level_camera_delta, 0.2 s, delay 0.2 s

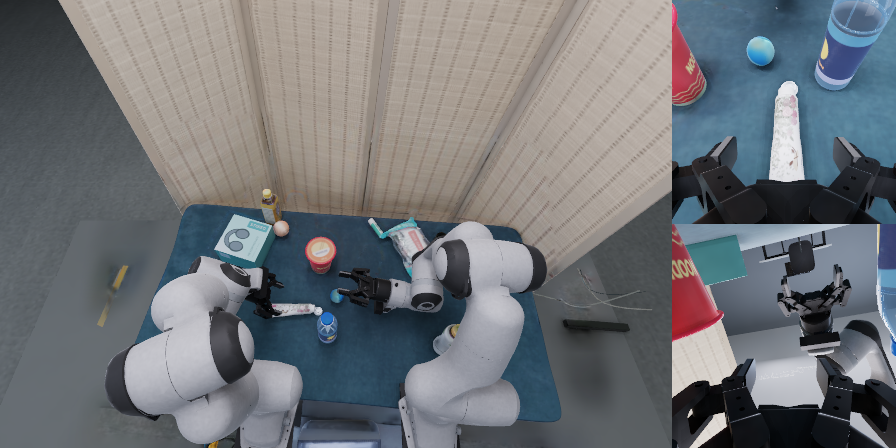R 30 1089 437, -97 -18 13, -9 -21 -97, 55. L -178 1141 396, 61 79 1, 1 0 -100, 85. Camera 1253, 1 85 52, 100 -1 0

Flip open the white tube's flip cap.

R500500500500500500501 L500497499500500500501
